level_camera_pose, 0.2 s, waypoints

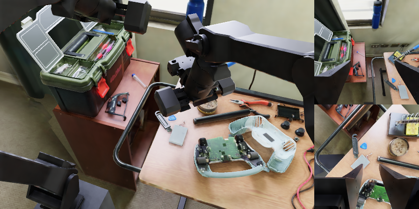R 81 449 408, -9 96 27, 91 -3 41, 32. L -88 271 518, 27 65 71, 93 0 -36, 86. Camera 554, 0 74 68, 100 0 0
R520612352491596527591497541032 L478568379527565571593500464086

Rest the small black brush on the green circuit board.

R511621354489598519587500549033
